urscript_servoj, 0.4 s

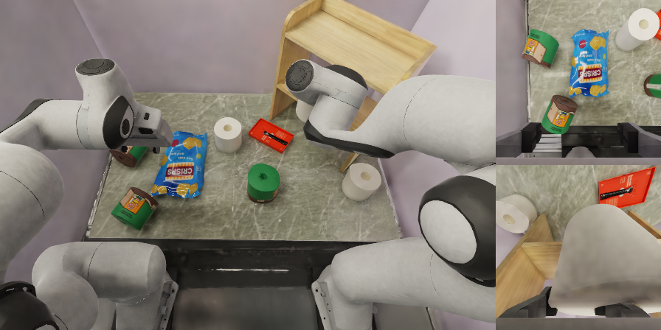R joints 9 -13 5 -141 -59 136 -33, 505 -250 346, 49 -50 -71, 73 69 1, 33. L joints 0 -39 -1 -159 0 120 46, 326 303 315, -1 2 -100, -2 -100 -2, 78. Camera -102 18 952, 51 -3 -86, -1 -100 3
servoj([0.1598, -0.2304, 0.0897, -2.4607, -1.0268, 2.3750, -0.5681]) # right
rq_move(147) # right
servoj([0.0041, -0.6743, -0.0154, -2.7789, 0.0049, 2.0980, 0.7955]) # left
rq_move(0) # left

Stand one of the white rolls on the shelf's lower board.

servoj([0.0956, -0.0585, 0.0321, -2.3373, -1.1346, 2.4736, -0.5673]) # right
rq_move(164) # right
